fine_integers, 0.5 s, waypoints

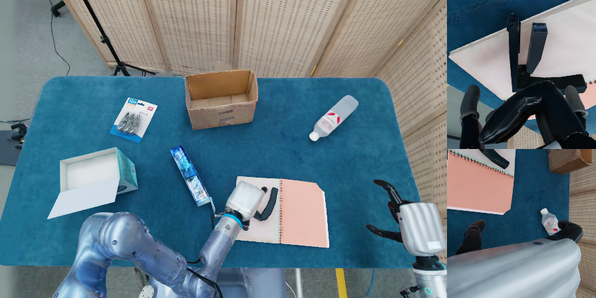R 328 -381 218, 55 39 -74, 80 2 60, 105, tips 10 68 137, 5 159 139, -8 82 87, -26 81 81, -40 82 67. L 336 -109 55, -24 -44 -86, 88 -48 -1, 103, tips 20 70 131, 30 164 132, 33 87 88, 41 86 64, 54 82 51. Camera 216 -19 821, 38 1 -93, 2 -100 0
32773,-38054,21781,18099,21121,10412,10500,979,6842,13695,514,15878,13938,-839,8247,8700,-2584,8122,8140,-4041,8223,6657,33574,-10904,5504,24073,14376,-6538,10299,1992,7030,13146,3040,16424,13240,3336,8669,8773,4059,8570,6374,5395,8239,5146

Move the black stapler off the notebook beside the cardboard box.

32773,-38054,21780,18099,21121,10412,10500,979,6842,13695,514,15878,13938,-839,8247,8700,-2584,8122,8140,-4041,8223,6657,33650,-11047,3606,24091,14280,-6423,6466,1788,8973,11994,3336,14046,13553,3336,8668,8773,4059,8570,6374,5395,8239,5146
